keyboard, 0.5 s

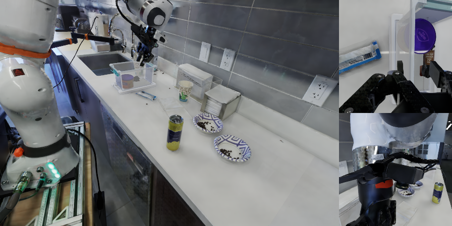R -146 322 981, -40 91 7, -57 -31 76, 44. Camera 514, 5 56 82, 100 -9 0

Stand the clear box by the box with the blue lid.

> a23 f47 w3
